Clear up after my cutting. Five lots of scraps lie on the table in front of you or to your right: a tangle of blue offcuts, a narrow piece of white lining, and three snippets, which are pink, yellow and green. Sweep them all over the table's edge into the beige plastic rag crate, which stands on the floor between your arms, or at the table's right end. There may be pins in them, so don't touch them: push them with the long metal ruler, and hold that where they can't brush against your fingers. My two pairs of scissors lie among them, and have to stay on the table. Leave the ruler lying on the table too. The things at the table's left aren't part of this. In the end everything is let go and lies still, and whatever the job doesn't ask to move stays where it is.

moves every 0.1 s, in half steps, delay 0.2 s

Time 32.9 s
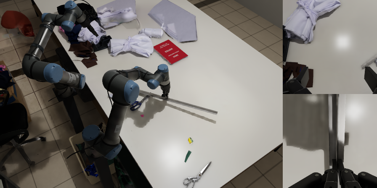C551 R546879547515599492543500590004 L411791643540589522552498415087

R446496386501510498497
R444498387501510498497
R441498387501510498497
R439498391500510500497
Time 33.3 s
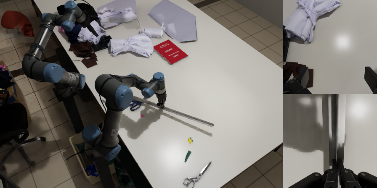C551 R536879526515599491548500587004 L411791643540589522552498415087

R436500391500510500497
R433500392500510500497
R432504394502510501497
R430504394502510501497
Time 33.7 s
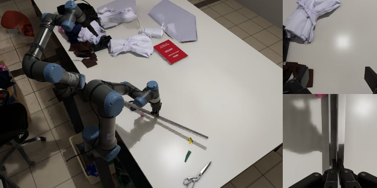C551 R525879506514599490554501584004 L411791643540589522552498415087

R427506398502510501497
R425506398502508501497
R426506404502508501497
R425506408502508501497
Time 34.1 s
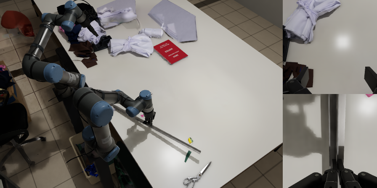C551 R511880487513599490559501581004 L411791643540589522552498415087

R444504432500506500497
R463504453
R485502479
R492502490
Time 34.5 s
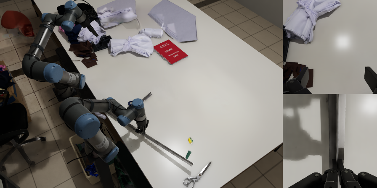C551 R500881473512599490562500579004 L411791643540589522552498415087

hold
hold
hold
hold
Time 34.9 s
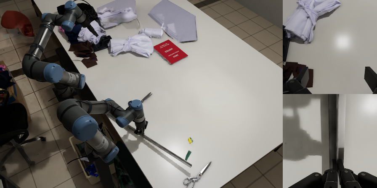C551 R500881472512599490562500579004 L411791643540589522552498415087

hold
hold
hold
R501508498503502502497
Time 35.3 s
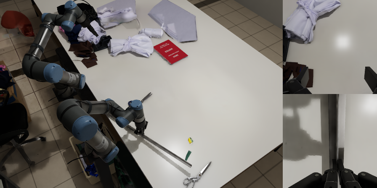C551 R499881472512599490562500579004 L411791643540589522552498415087

R504516498506502506497
R501528498513500517497
R502532501518500523497
R501522503528500534497
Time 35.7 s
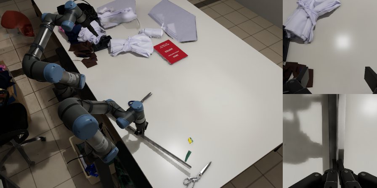C551 R500883472508599493562500578004 L411791643540589522552498415087

R499510502532500539497
R498500503536500544497
R496498502534500543497
R499482502521500527497
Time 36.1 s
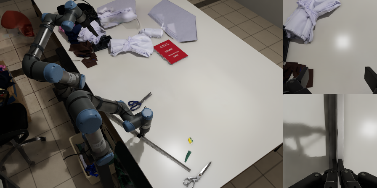C551 R499886472484598512562500578004 L411791643540589522552498415087

R500470500508500510497
R500460486496510495497
R500460467494520491497
R496472443494534494497
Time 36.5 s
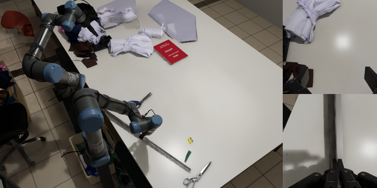C551 R499882472474594521563500578004 L411791643540589522552498415087

R494488430498540499497
R492498422500546500497
R493498425500544500497
R493498425500544500497
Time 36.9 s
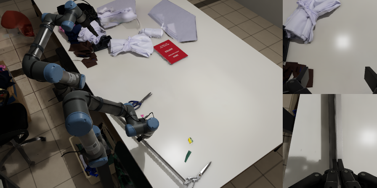C551 R498879460481595524580500560004 L411791643540589522552498415087

R493498425500544500497
R491498424500546500497
R491498424500546500497
R494498423500546500497
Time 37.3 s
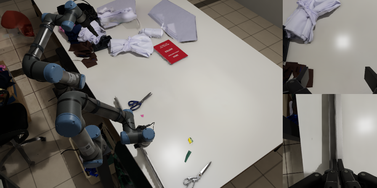C551 R497878446489595528594500535004 L411791643540589522552498415087

R494498423501544498497
R494498423500544500497
R491498424500544500497
R494498423500546500497
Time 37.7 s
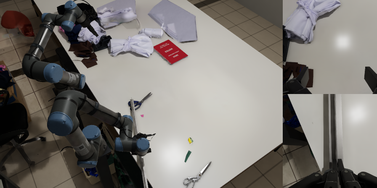C551 R495878431498595530600500507004 L411791643540589522552498415087

R495498421498546499497
R494498423500544500497
R494496423500544500497
R494496423500544500497
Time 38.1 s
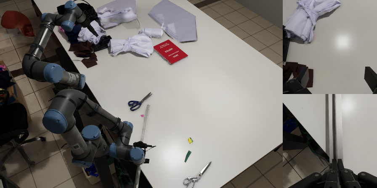C551 R494878417506596529598500478004 L411791643540589522552498415087

R494498423500544500497
R496498424500544500497
R496498424500544500497
R496498427498542499497
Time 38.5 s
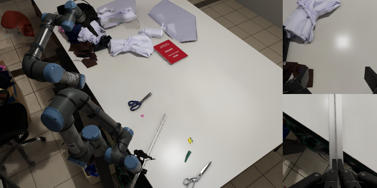C551 R492878403513596526588501452004 L411791643540589522552498415087

R495498426498540499497
R494498427500540500497
R495498429500540500497
R494498430500540500497
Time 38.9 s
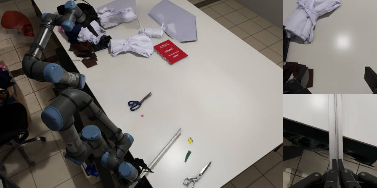C551 R491877390520596521572500431004 L411791643540589522552498415087

R496498431500540500497
R496510443499532502497
R498524454499526502497
R499540471498516503497
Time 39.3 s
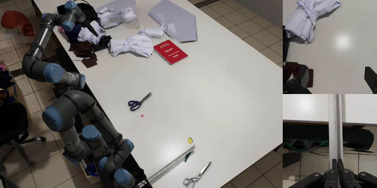C551 R490877378524596515553500415004 L411791643540589522552498415087

R498548480497512505497
R499542490497506505497
R500530493
R499514497
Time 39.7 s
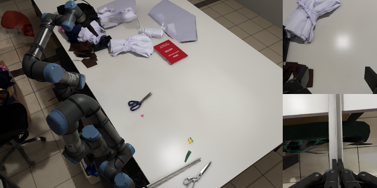C551 R490885373523597511546500411004 L411791643540589522552498415087

R498506499
hold
hold
hold
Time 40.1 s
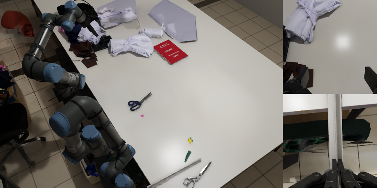C551 R490887373522597511545500411004 L411791643540589522552498415087

R498504515
R492506531499502502497
R486506567499504502497
R480506589499506502497
R480504603
R482502600499504502497
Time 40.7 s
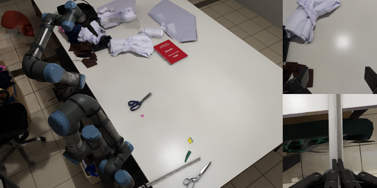C551 R487888383522597511543500410004 L411791643540589522552498415087

R485498592498502503497
R486498586
R490498572499494502497
R492500561499492502497
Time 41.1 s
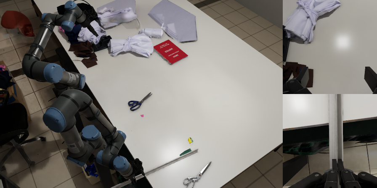C551 R484888400520598509542500409004 L411791643540589522552498415087

R500500538499486502497
R502500523498484503497
R511500502498478503497
R515500491499476502497
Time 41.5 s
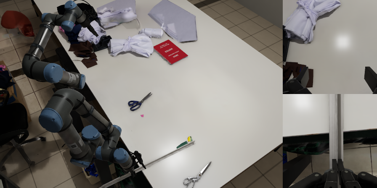C551 R483888409518598510549500413004 L411791643540589522552498415087

R520500479499472502497
R520500479501472503497
R519500481499472502497
R514500485499474502497
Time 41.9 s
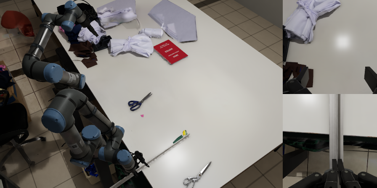C551 R486888406515598512563500422004 L411791643540589522552498415087

R507500493499476502497
R503500499498480503497
R496500507499482502497
R492500509497482501497
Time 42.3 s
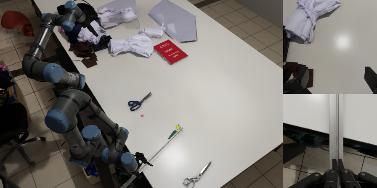C551 R488888404512598513574500432004 L411791643540589522552498415087

R487498513497482501497
R483500515499484502497
R484500514499488502497
R489500510499492502497
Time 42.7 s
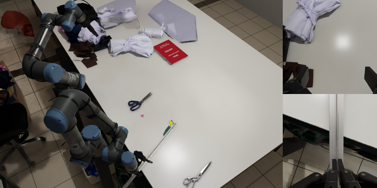C551 R486888407509599513581500441004 L411791643540589522552498415087

R496500507
hold
hold
hold
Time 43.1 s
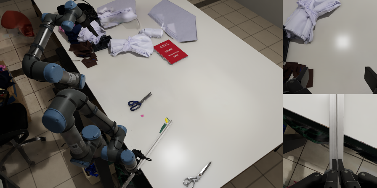C551 R485888408508599513583500444004 L411791643540589522552498415087

hold
R490500505
R479500508
R458500511497496501497
R443500511496494502497
R435500506496492502497
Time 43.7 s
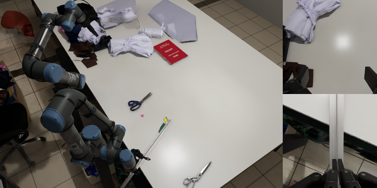C551 R482888409508599513583500444004 L411791643540589522552498415087

R436500497499492502497
R441500489497492501497
R443498485497490501497
R449498480496488502497
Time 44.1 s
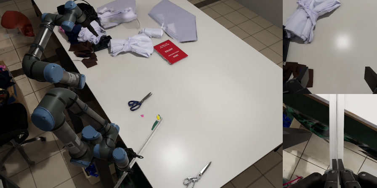C551 R471888409506599511586500448004 L411791643540589522552498415087

R451500476499486502497
R455500474499488502497
R456500477497488501497
R454500483497488501497
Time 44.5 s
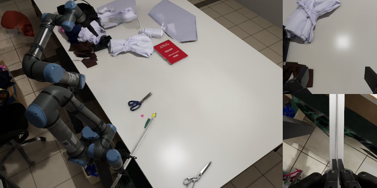C551 R460888405505599510590500456004 L411791643540589522552498415087

R453500489497488501497
R455500493499488502497
R460500496497486501497
R471500498497484501497
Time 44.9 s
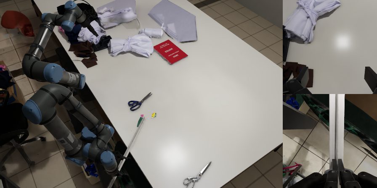C551 R452888403503600509593500463004 L411791643540589522552498415087

R478500501497482501497
R494500501497480501497
R504500500497476501497
R521500504497472501497
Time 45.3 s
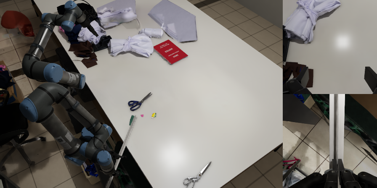C551 R448888402502600507596500473004 L411791643540589522552498415087

R528500508497470501497
R543498515497468501497
R552498519497466501497
R565498529497462501497
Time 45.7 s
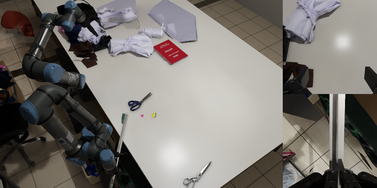C551 R452888404500600506600500492004 L411791643540589522552498415087

R569500536496458500497
R567498547497456498497
R563498554497458498497
R554498557497460498497
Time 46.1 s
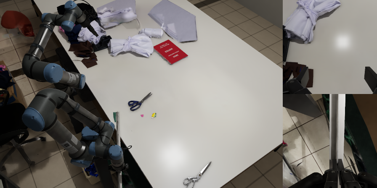C551 R464888410499600503598500518004 L411791643540589522552498415087

R548500559496460500497
R532500546498470499497
R523500535498478499497
R511498516500490500497
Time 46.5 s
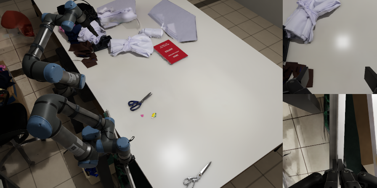C551 R473888421499600501591500541004 L411791643540589522552498415087

R505500508
hold
hold
hold
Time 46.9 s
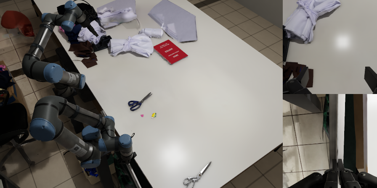C551 R474888423499600501589500545004 L411791643540589522552498415087

hold
hold
hold
hold
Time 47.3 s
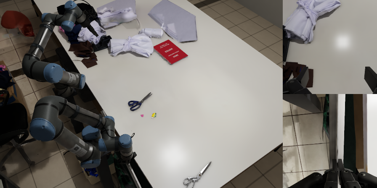C551 R474888423499600501589500545004 L411791643540589522552498415087

R503490499
R503482499
R518464497500504500497
R534454495498506499497
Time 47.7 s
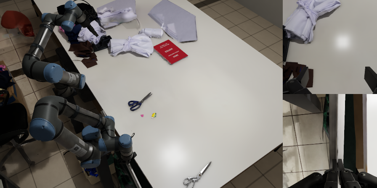C551 R474887423499600501589500545004 L411791643540589522552498415087

R576460489498512499497
R602474484498516499497
R630490480500520500497
R635494481500520500497
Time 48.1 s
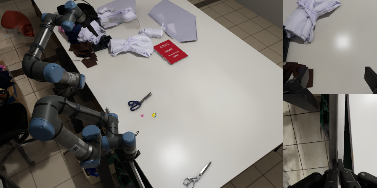C551 R486880421499600501592500539004 L411791643540589522552498415087

R640498480500520500497
R638498480500522500497
R638498480500522500497
R638498480500522500497
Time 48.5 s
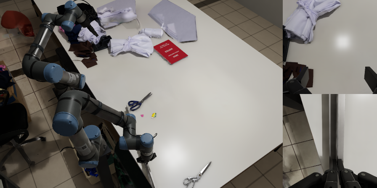C551 R511879417500600501596500527004 L411791643540589522552498415087

R632500482500520500497
R625502482499520502497
R594516486497514501497
R570526490497510501497
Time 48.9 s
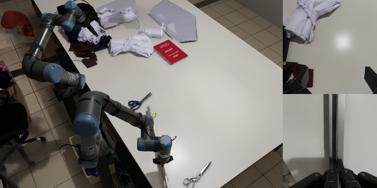C551 R536879414500600501599500514004 L411791643540589522552498415087

R533538492498506499497
R519538493498504499497
R477532488
R451526484
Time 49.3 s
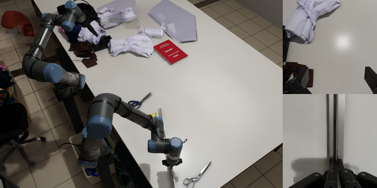C551 R545885412500600499600500509004 L411791643540589522552498415087

R423514480497502501497
R417506478
R408500480
R408500480497500501497
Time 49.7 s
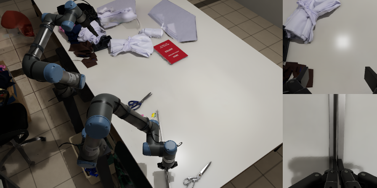C551 R534888409500600498600500508004 L411791643540589522552498415087

R406498484
R406498484496500500497
R403498486
R401500488
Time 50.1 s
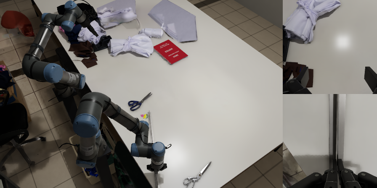C551 R516888406500600497600501508004 L411791643540589522552498415087

R397500492498502499497
R394500495496504500497
R392498498
R394498499
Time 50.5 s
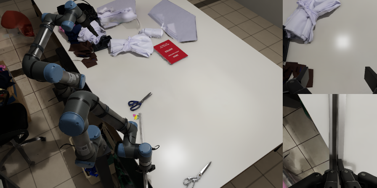C551 R497888405500600495600500507004 L411791643540589522552498415087

R404500503498500499497
R413500507496498500497
R433500510496494500497
R445500513497492501497
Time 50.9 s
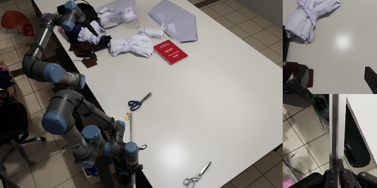C551 R481888405500600494600500506004 L411791643540589522552498415087

R460500515497488501497
R465500518497484501497
R474500519496480500497
R477500521498480499497
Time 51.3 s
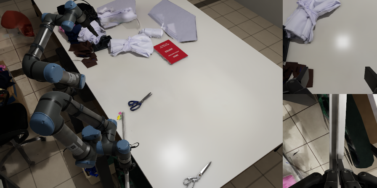C551 R471888408501600491599500514004 L411791643540589522552498415087

R488500526497478498497
R495500530497476501497
R508502533496474500497
R512502534497472501497
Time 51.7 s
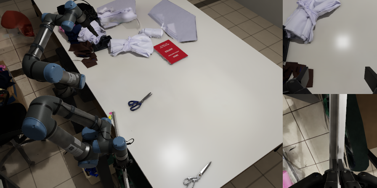C551 R468888412503599490597500525004 L411791643540589522552498415087

R513502527498478499497
R509500520498484499497
R504500509498494499497
hold
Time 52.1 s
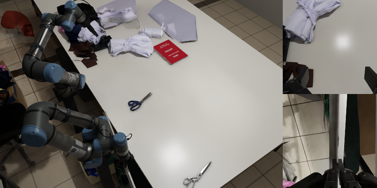C551 R471888418505599489591500541004 L411791643540589522552498415087

hold
hold
hold
hold
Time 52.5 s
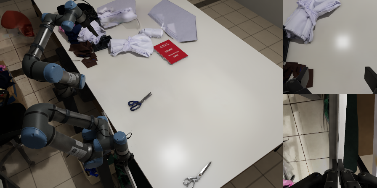C551 R471888418505599489591500542004 L411791643540589522552498415087

hold
hold
hold
hold
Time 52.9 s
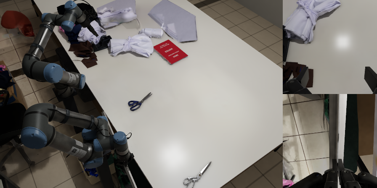C551 R471888418505599489591500542004 L411791643540589522552498415087

hold
R502492501
R503484502
R523470524500496500497
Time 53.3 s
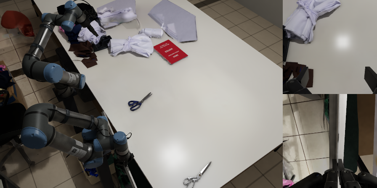C551 R471888418505599489591500542004 L411791643540589522552498415087

R541462544502492501497
R570474580502486501497
R586492599502484501497
R595514612500484500497
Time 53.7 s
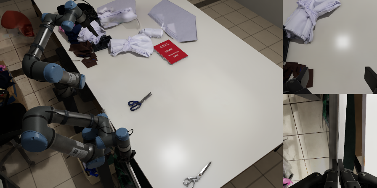C551 R477882425505599489589500545004 L411791643540589522552498415087

R594522606501484498497
R569528579500488500497
R547526553502492501497
R518518523
